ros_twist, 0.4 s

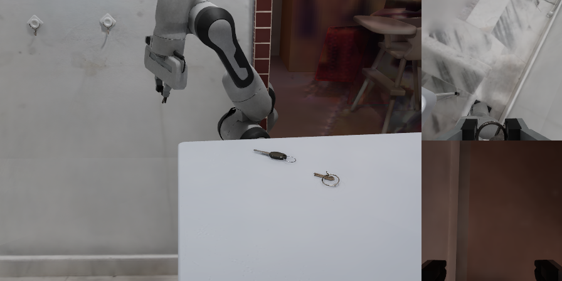R 324 -248 321, -1 -1 -100, 3 -100 1, 78. L 209 323 858, 16 0 -99, 48 -87 8, 24. Camera 103 1730 1318, -2 -92 -40, -100 2 0

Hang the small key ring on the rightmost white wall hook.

right_twist: {linear: {x: 0.000, y: 0.000, z: 0.000}, angular: {x: 0.00, y: 0.00, z: 0.00}}
right_gripper: {position: 0.078}
left_twist: {linear: {x: 0.169, y: -0.174, z: 0.044}, angular: {x: -0.20, y: -0.40, z: -0.98}}
left_gripper: {position: 0.019}
